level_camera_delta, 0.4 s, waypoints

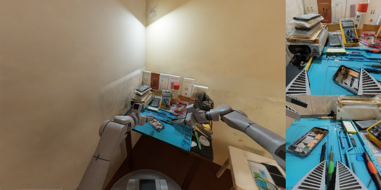R 230 579 597, -71 57 40, 49 -1 87, 21. L 12 513 593, 32 50 80, 93 0 -37, 119. Base. Camera 599, 0 50 86, 100 0 0

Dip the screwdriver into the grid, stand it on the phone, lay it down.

R499499501501500500500 L500500500500500500499 B500500500
